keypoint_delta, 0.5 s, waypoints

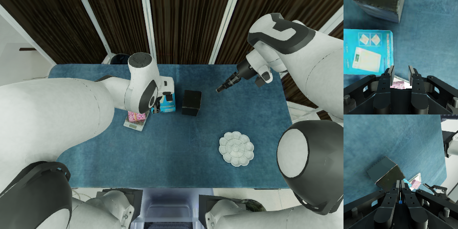R 215 642 387, -61 77 -21, -48 -57 -67, 1. L -64 723 339, 8 100 1, 8 0 -100, 27. Camera 870, 0 92 38, 100 0 0

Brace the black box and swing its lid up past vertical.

R483555561462462479467460492 L574480494507498521515499469
